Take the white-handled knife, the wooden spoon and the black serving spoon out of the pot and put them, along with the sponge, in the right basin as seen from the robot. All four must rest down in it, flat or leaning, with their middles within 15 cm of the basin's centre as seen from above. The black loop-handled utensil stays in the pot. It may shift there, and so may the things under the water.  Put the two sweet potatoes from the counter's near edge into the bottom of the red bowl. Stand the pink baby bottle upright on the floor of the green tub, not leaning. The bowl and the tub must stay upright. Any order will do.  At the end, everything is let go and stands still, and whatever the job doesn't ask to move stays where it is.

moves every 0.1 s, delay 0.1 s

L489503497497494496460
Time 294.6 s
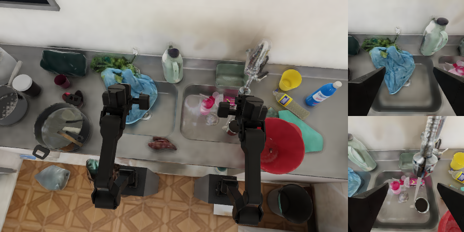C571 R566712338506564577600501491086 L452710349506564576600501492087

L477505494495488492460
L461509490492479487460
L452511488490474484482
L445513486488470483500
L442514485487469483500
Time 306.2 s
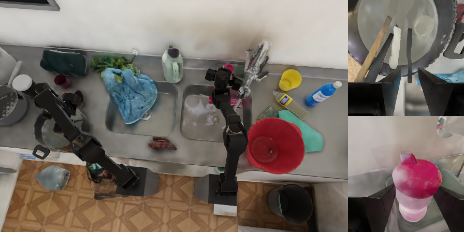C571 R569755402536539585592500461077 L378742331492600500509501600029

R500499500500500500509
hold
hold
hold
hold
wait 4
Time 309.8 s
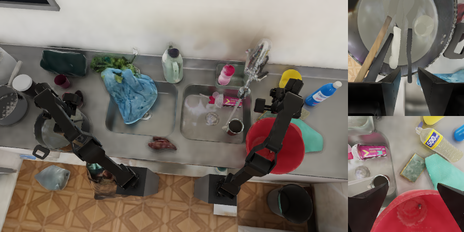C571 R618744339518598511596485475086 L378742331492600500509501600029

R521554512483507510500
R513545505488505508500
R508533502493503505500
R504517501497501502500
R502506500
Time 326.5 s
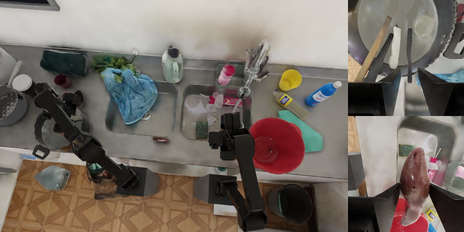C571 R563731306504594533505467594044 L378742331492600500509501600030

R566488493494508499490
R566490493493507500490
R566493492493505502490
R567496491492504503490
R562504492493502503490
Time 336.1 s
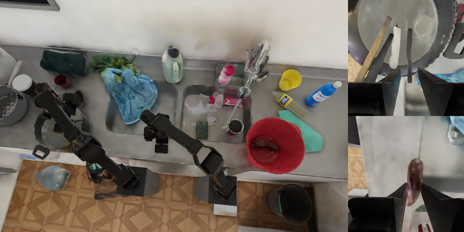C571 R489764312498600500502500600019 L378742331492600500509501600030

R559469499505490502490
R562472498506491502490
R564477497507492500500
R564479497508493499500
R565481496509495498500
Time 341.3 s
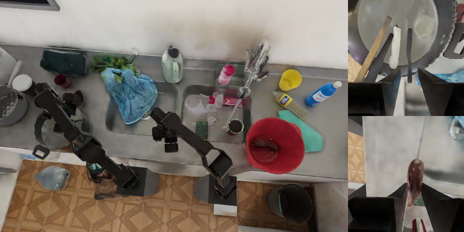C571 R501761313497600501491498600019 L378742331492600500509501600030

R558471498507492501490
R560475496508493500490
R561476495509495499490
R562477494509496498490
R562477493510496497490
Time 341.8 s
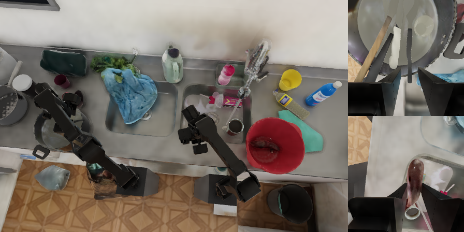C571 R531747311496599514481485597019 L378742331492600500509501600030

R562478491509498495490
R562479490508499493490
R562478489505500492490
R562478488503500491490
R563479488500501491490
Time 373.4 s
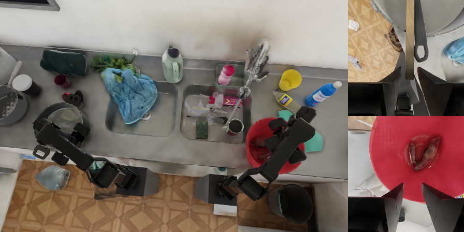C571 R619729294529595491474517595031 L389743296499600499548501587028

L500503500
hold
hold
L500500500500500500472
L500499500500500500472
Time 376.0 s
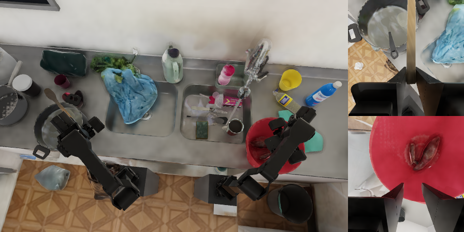C571 R619729294529595491474517595031 L404722310470589534580505559011

L542495545505536510490
L546495544506536510490
L551495541505537510490
L555495538505537509490
L559496534504535508490
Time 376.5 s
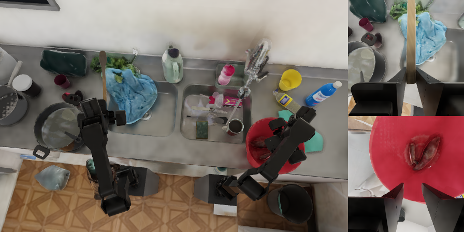C571 R619729294529595491474517595031 L428720331486581557598517500011

L561498532504534508490
L564498526504533508490
L565499522504532507490
L567503517503530507490
L567508513503529507490
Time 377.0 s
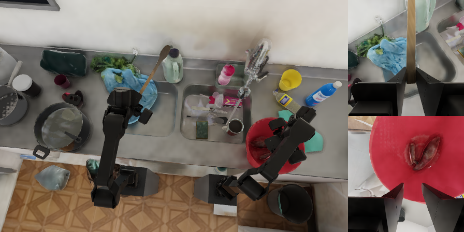C571 R619729294529595491474517595031 L460720344512577563580530448011

L566514510502527508490
L564519510501525509490
L563523511500525508490
L562526512498524507490
L559530516496524506490
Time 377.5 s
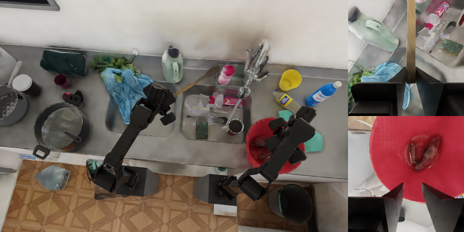C571 R619729294529595491474517595031 L493730349528579554544539419011

L557532518494524506490
L553536522493523504490
L550539523492522503490
L544545523492521502490
L540548522492520502490
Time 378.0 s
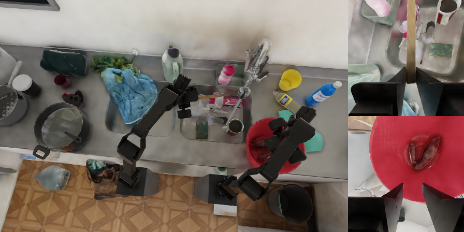C571 R619729294529595491474517595031 L519750360540587529506529404011

L527547518494514502490
L517546513495509504490
L506544507497503508490
L501541503499499511490
L498541501499497513490
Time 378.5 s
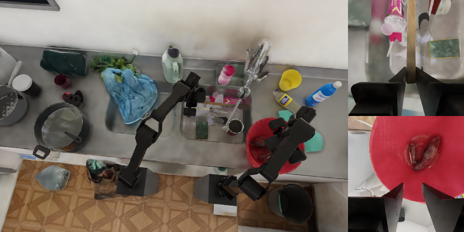C571 R619729294529595491474517595031 L527774365533593516490520403011

L498541502499497514490
L497535501499498511490
L497530501500498508490
L498525502500498505490
L499523501499499504490
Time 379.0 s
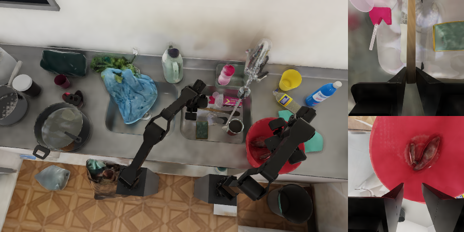C571 R619729294529595491474517595031 L525791365516597516490518402011

L498522501499499504490
L499522501500499503490
L497523501499499503490
L497523501499500503490
L498522501499500503490
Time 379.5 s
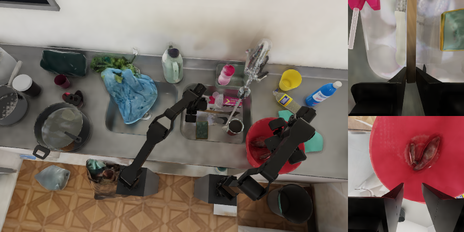C571 R619729294529595491474517595031 L524802365511598514490515402011

L498520501
L499517500
L500513501
L500508500
L500502501
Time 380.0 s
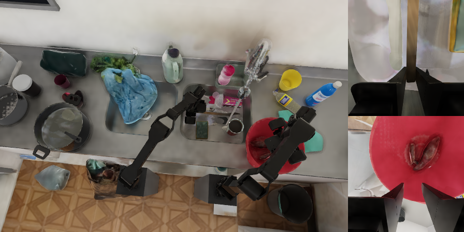C571 R619729294529595491474517595031 L524810365509599514490515402011

hold
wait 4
L499500500500500501517
L499501501500500500517
L499501500500500500516
hold
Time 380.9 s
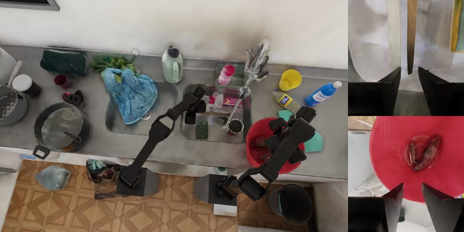C571 R619729294529595491474517595031 L524810365509599514490515402027

L500488499
L500475499500500499500
L500464500
L501461499500500498500
L500454498500500498500
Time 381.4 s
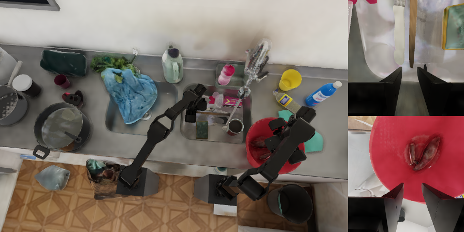C571 R619729294529595491474517595031 L524797365510599514490515402027

L500448499501500498500
L500443500502500498500
L499442500
L499454499501500499500
L499467499
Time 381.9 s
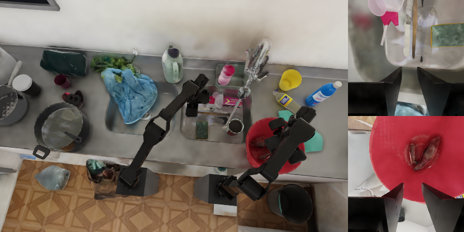C571 R619729294529595491474517595031 L524771365512598516491517402027

L500485500
L500494501
hold
hold
hold
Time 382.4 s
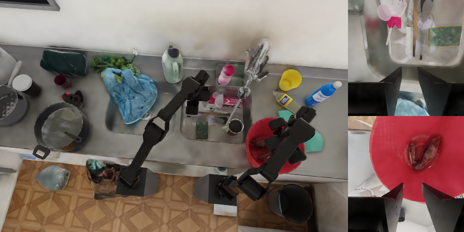C571 R619729294529595491474517595031 L524767365513598516491518402027

hold
hold
hold
hold
hold
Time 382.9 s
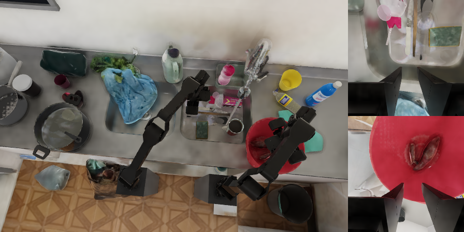C571 R619729294529595491474517595031 L524767365513598516491518402027

hold
hold
hold
hold
hold
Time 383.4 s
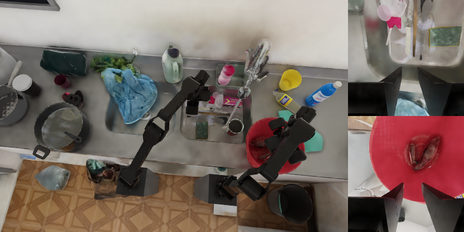C571 R619729294529595491474517595031 L524767365513598516491518402027

done
